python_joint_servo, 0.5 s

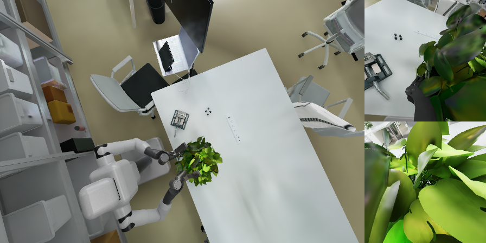R joints 31 28 -34 -112 86 43 -58, 547 -107 161, 79 23 -56, 11 -97 -23, 10. L joints -26 -3 35 -102 -61 39 75, 547 15 162, 83 -2 -56, 14 -96 23, 9. Camera 518 122 1332, 4 9 -100, 92 -38 0
right.servo_j([0.533, 0.496, -0.585, -1.948, 1.508, 0.744, -1.010])
right.gripper.move(0.010)
left.servo_j([-0.461, -0.053, 0.612, -1.783, -1.068, 0.674, 1.303])
left.gripper.move(0.009)

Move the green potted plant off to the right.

right.servo_j([0.542, 0.494, -0.580, -1.955, 1.508, 0.740, -1.005])
right.gripper.move(0.000)
left.servo_j([-0.471, -0.057, 0.606, -1.789, -1.062, 0.671, 1.306])
left.gripper.move(0.000)
